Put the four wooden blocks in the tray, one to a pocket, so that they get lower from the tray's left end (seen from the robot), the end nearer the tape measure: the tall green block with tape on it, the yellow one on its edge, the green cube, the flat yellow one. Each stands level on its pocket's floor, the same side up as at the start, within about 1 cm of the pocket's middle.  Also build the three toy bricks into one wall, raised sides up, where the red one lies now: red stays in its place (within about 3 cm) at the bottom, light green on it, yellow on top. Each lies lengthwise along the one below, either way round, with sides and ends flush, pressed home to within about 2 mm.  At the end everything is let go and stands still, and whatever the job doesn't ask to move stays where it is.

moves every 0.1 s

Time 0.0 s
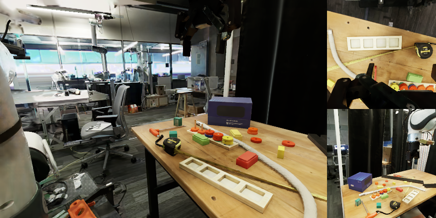C513 R526498342492600498436497577083e429419281

R498508511500496500494
R496516523500493499494
R494523534501489499488
R492529539501487499492
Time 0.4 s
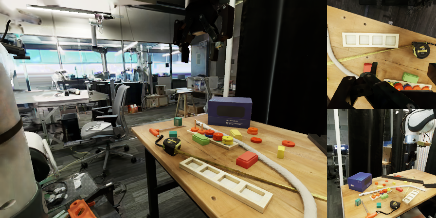C513 R525501348493600497431498573071e431418282

R492530540501486499494
R492530541502486500491
R492530541502486500491
R492529541503486500491
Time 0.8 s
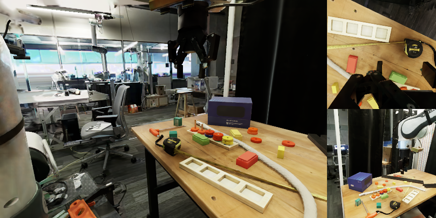C513 R523510360495600496422498562059e436417286

R492529541503486500494
R492529541503486500495
R492529541502486500500
R492529541502486500500
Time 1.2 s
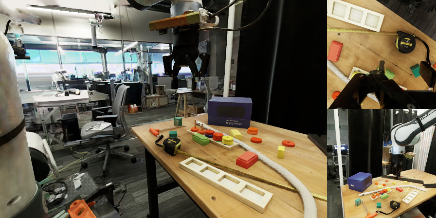C513 R520518372496600497414499551054e441416292

R492529541502486500500
R492528542502486500500
R493528543502487500500
R494527544502487500500
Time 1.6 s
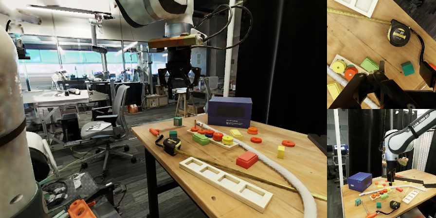C513 R517527383498600497408500539054e447416299

R495526545502486501500
R496529543502486501500
R496532541502486501500
R497534539502486501500
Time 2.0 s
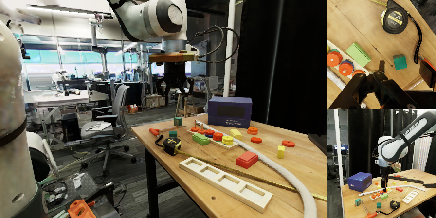C513 R515536394499600497403500526054e452418308

R497538534502486501500
R498540530502487500500
R499536524502488500500
R500533518502489500500
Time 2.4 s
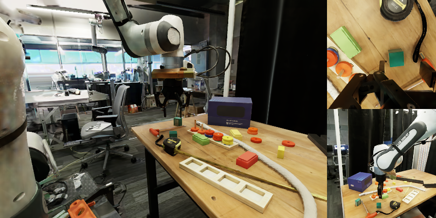C513 R513548401499600498401500514054e458420316

R502527513501491500500
R503522510501492500500
R503517508501493499500
R503514507501495499500
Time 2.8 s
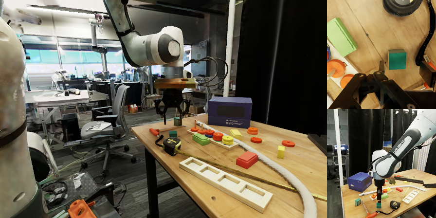C513 R513555403499600499400499508054e461422321

R502511505501496499500
R502510504501497499500
R502509503501497499500
R502507503
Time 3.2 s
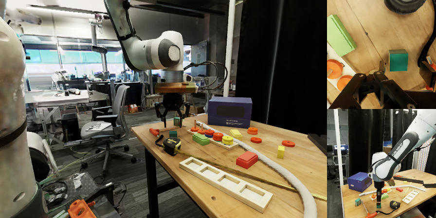C513 R513558404499600499400499506054e462423323

R502507502
R502507502
R502505501
R502503501
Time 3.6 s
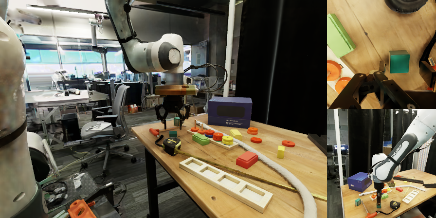C513 R513560404499600499400499506054e463424324

R502501501
R502500501
R502500501
hold
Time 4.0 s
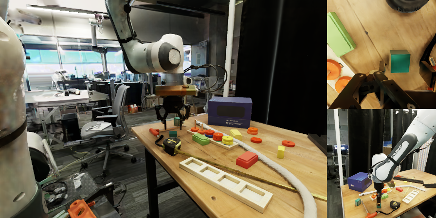C513 R513560405500600500400500505054e463424324

hold
hold
hold
hold
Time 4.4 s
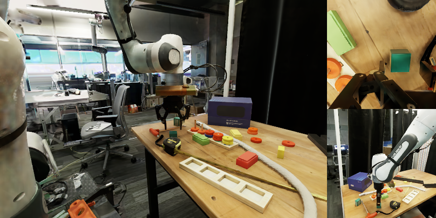C513 R514560405500600500400500504054e463424324

hold
hold
hold
hold
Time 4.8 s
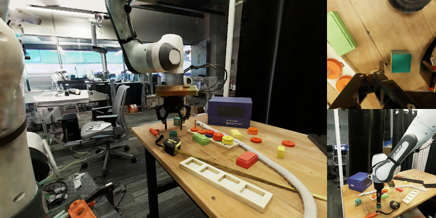C513 R514560405500600500400500504054e464424324

hold
R499504501500499500500
R500509503500498500500
R500513502
R500516502
R501514501
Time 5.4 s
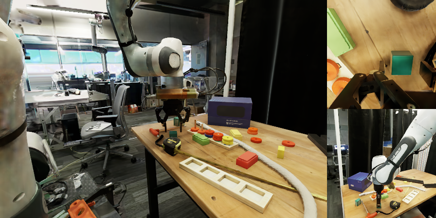C513 R514564405500600500400500502054e465425326

R501510501
R501505501
R501502501
hold
